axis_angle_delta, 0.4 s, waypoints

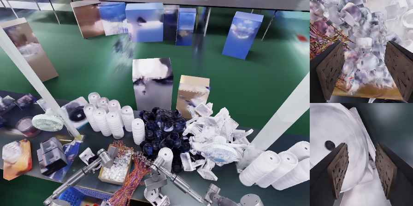R 249 -12 90, -18 -7 -98, 29 -96 2, 29. L 464 315 144, 21 -10 -97, -90 38 -23, 44. Camera -66 -12 1433, 66 0 -75, -2 -100 -2

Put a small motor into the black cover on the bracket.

right position: -1.0 -1.0 9.0; rotation: -0.40 0.47 -0.79 0.6; gripper: 3.4
left position: -0.4 0.4 -0.6; rotation: -0.43 -0.89 0.15 3.4; gripper: 4.3
